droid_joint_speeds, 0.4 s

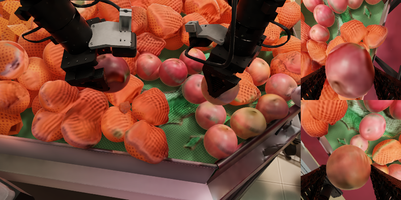R joints 26 100 93 -82 -8 -33, 277 -113 179, -5 13 -99, 85 -52 -11, 81. L joints -23 83 80 -71 10 61, 268 131 210, 19 -28 -94, -98 -9 -17, 83. Camera -77 -1 548, 63 7 -78, 8 -100 -3

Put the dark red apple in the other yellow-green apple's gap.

[0.28, 0.04, -0.30, 0.24, -0.22, 0.32, 0.25, 0.61, -0.08, -0.02, -0.18, 0.35, 0.57, 0.23]
